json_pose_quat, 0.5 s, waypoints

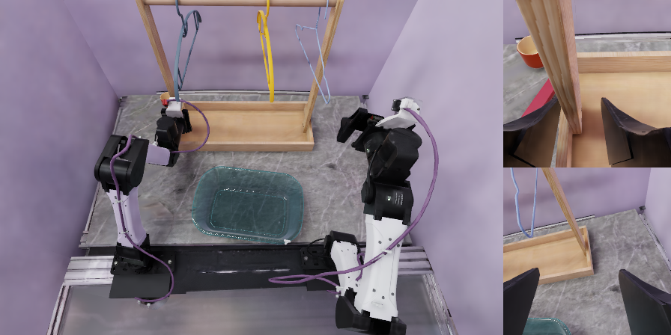R 253 -331 393, 99 -10 -11, -13 -97 -22, 87. L 546 223 106, 99 -5 -11, -5 -100 -2, 45. Camera -195 -33 940, 51 -2 -86, -3 -100 1
{"right": {"position": [0.253, -0.331, 0.393], "rotation": [0.042, -0.734, 0.123, -0.666], "gripper": 0.087}, "left": {"position": [0.546, 0.223, 0.106], "rotation": [0.009, 0.743, -0.025, 0.668], "gripper": 0.045}}

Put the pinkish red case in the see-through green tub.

{"right": {"position": [0.253, -0.331, 0.394]}, "left": {"position": [0.540, 0.227, 0.113], "rotation": [0.010, 0.736, -0.015, 0.676], "gripper": 0.046}}
